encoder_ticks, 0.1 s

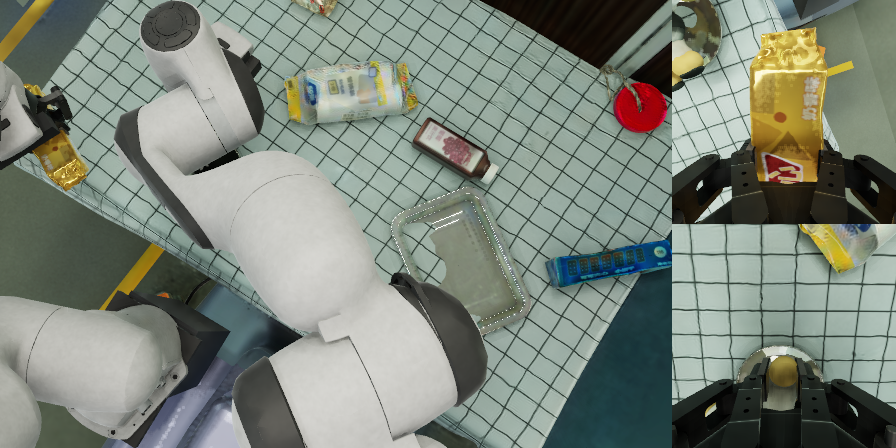R joints 44 36 13 -96 -9 130 20, 387 312 112, -1 1 -100, -8 -100 -1, 22. L joints 19 -29 34 -164 24 136 102, 220 510 172, -1 0 -100, -91 42 1, 42. Camera 192 -24 1087, 15 9 -99, 51 -86 0
2548,2457,2197,960,1943,3531,2279,22,2264,1713,2439,186,2321,3596,3206,42

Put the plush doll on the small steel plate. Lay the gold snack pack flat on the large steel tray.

2554,2487,2188,963,1930,3561,2288,0,2262,1713,2441,186,2323,3595,3205,3
